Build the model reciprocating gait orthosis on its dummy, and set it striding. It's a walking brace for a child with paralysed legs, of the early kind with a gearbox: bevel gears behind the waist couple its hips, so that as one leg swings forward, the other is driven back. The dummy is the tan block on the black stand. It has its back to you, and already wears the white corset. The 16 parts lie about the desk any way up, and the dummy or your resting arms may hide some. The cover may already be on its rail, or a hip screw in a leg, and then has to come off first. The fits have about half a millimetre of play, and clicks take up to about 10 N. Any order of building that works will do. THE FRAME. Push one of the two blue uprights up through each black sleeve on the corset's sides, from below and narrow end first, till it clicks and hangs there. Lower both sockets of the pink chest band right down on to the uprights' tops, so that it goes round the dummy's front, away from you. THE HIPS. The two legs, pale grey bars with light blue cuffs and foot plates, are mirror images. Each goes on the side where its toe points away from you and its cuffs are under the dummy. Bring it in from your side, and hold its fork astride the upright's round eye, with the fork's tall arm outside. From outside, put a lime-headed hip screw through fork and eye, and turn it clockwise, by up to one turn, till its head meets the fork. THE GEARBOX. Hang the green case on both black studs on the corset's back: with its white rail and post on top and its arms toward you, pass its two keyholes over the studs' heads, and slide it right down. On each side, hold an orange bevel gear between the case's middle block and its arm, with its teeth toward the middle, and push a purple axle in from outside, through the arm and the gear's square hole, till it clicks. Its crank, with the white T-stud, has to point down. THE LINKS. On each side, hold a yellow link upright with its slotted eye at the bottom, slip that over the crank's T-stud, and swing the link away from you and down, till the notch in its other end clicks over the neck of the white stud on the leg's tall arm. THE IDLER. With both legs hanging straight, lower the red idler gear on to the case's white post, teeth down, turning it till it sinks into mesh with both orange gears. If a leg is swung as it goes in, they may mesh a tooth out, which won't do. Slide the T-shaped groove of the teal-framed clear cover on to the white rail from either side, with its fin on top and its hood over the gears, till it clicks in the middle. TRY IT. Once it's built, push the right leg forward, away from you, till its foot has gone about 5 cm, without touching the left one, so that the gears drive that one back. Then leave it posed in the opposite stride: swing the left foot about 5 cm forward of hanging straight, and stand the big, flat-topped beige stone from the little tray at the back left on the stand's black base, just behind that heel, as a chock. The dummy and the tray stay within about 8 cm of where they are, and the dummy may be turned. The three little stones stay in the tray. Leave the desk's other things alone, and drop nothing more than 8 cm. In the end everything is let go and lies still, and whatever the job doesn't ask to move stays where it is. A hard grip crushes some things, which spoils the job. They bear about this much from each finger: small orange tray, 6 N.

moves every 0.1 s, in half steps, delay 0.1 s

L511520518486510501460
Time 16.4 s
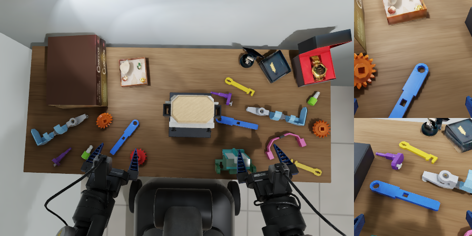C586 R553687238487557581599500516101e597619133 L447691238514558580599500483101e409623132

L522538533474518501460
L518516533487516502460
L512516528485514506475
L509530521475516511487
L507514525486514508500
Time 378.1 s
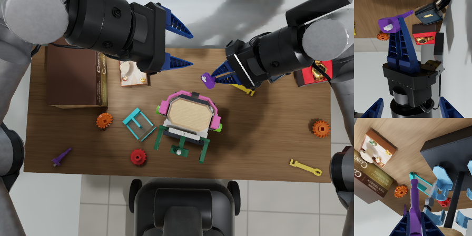C586 R517658285436576493555539426010e585612231 L503623291570571499501500600053e417592240

R493470505487518502491
R493468505486520504491
R493470505489518503491
R494470506487518502491
R494468506485520503491
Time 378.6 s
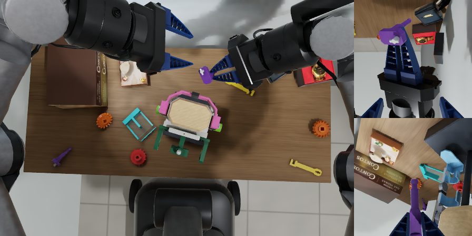C586 R515652286433574494539528413010e586611231 L503623291570571499501500600053e417592240

R494468506487518502491
R495470504489516503491
R493472505489516503491
R494474506490516501491
R495476504492512502491
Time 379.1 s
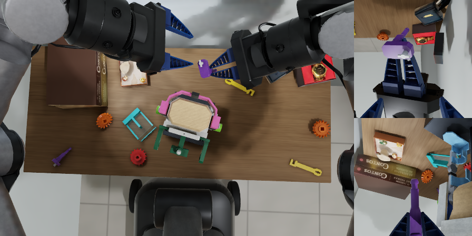C586 R514646287432573496523517404010e587609232 L503623291570571499501500600053e417592240

R497476505494510503491
R497480505495510502491
R497480505495510502491
R495480504495510502491
R497482505495508502491
